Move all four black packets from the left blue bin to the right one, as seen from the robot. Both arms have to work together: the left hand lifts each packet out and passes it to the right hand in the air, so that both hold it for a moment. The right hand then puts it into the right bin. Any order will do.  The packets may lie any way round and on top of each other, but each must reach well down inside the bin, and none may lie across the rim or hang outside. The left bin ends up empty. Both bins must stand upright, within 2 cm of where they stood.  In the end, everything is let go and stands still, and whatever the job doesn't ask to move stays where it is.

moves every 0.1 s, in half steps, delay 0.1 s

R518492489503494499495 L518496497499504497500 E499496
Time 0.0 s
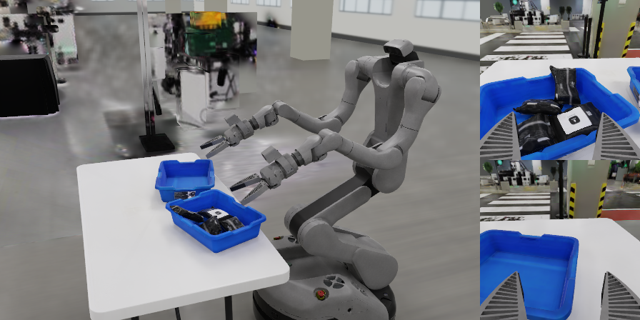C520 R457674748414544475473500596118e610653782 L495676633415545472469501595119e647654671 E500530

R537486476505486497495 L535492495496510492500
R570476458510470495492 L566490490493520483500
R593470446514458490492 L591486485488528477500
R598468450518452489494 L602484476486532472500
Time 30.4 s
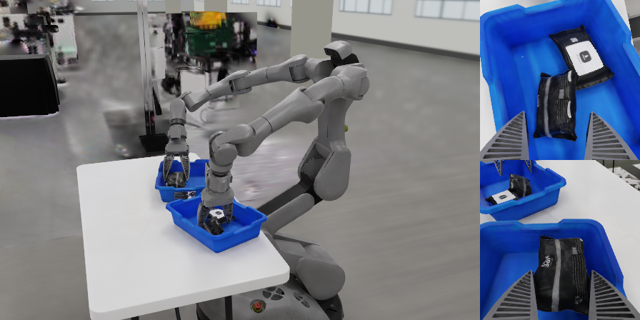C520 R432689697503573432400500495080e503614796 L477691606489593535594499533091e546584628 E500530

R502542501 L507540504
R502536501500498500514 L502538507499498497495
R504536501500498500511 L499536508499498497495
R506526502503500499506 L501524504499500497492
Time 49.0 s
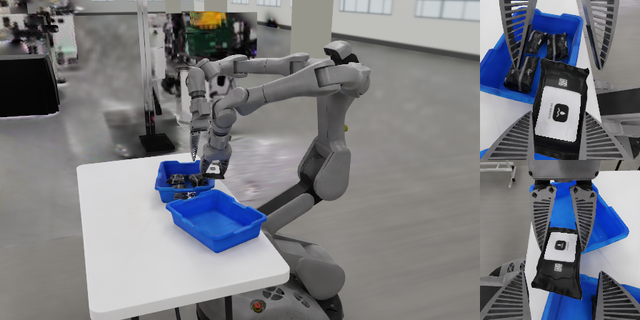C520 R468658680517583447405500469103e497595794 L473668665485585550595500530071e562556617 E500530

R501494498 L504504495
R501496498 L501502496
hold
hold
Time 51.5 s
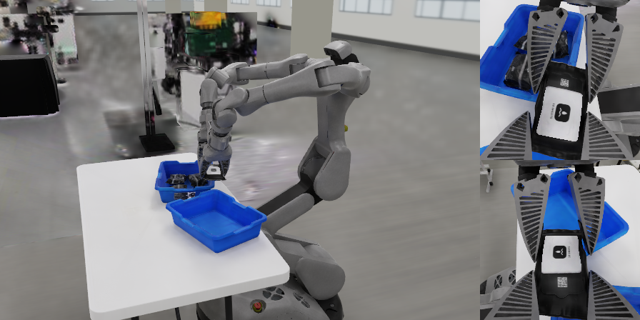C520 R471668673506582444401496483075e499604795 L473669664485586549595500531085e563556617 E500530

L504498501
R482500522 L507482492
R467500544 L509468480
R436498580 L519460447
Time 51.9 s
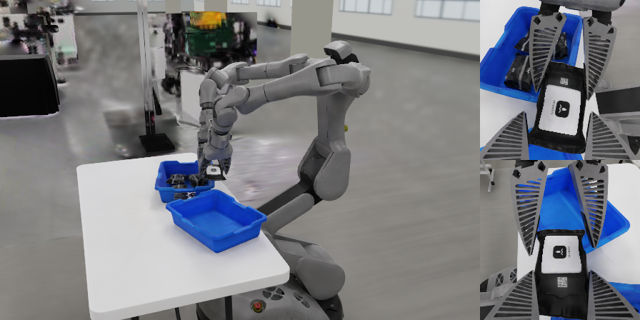C520 R471669676507583444402496483075e500603797 L474666664485586549595499531091e564555616 E500530

R415498607497504501500 L530458421
R410526608495506503500 L534470408
R420556596495506503500 L538488403
R458592558 L531498424
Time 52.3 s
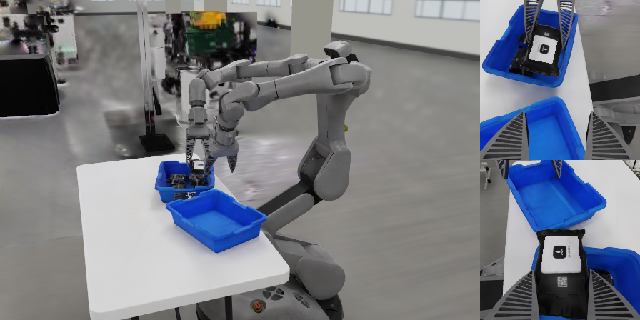C520 R456672695505581442401495484075e503604808 L481660649485586549595499530091e572554612 E500530

R485610520e521558500 L520498445
R501586503e515550492 L509500471
R507558498 L504502489
R499536496498502499514
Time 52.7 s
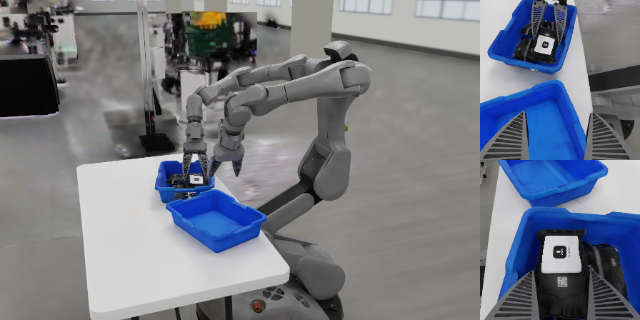C520 R452690701505581442401495485075e507612810 L484659640484586549595499531091e576555610 E500530

R497532495500502500511
R499520497500500500506
R499508497
hold
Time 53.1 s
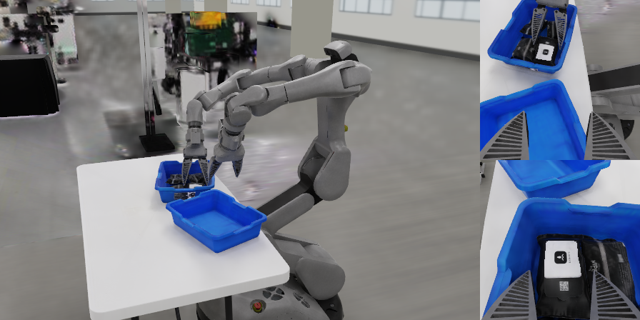C520 R452695700504581441401495486085e508614810 L484660640484586549595499531091e576555610 E500530

hold
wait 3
R499484508
R499468515
R495436528
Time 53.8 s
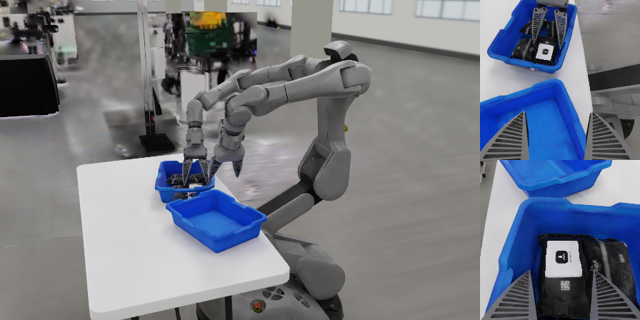C520 R453694701505581442401495486085e508614810 L484660639484586549595500531091e576555610 E500530

R491408533
R487394540
R488390542
R489414532
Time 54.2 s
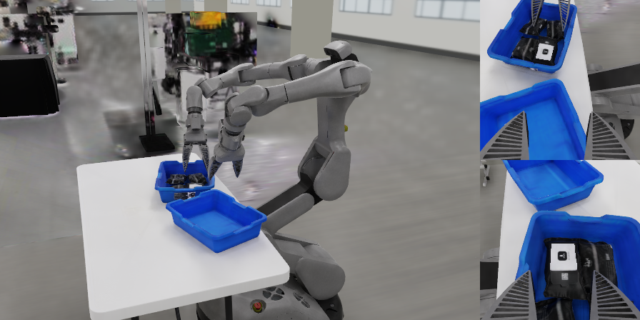C520 R453678708505581442401496485085e508607816 L484660639485586549595500531091e576555610 E500530

R491436522
R496464511
R497482503
R500492500
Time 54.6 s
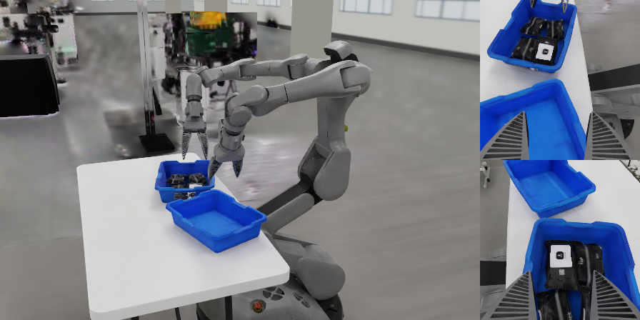C520 R451669712505581442401495486085e508603819 L484660639485586549595500531091e576555610 E500530

R500492500
R498492499
R498492499
R498492499
R500496500
hold
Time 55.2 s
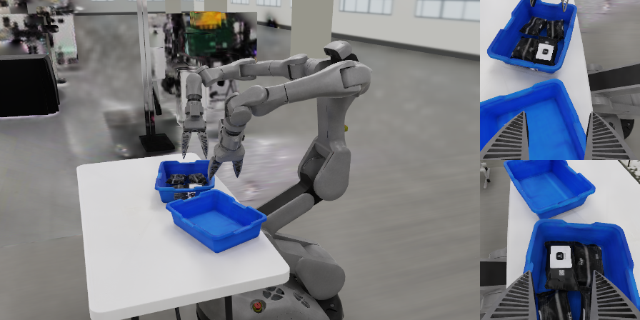C520 R451668712505581442401495486085e508602819 L484660639485586549595500531091e576555610 E500530

hold
hold
hold
hold
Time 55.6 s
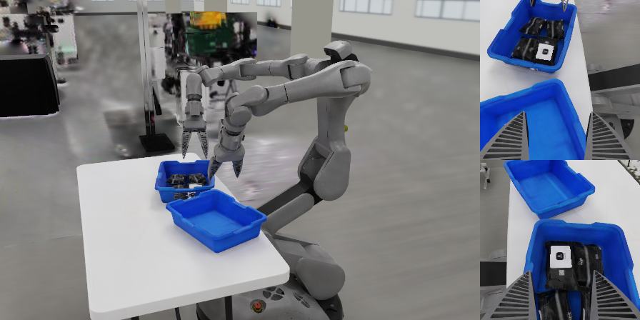C520 R451668712504581441401495486085e508602819 L484660639485586549595500531091e576555610 E500530

hold
hold
hold
hold
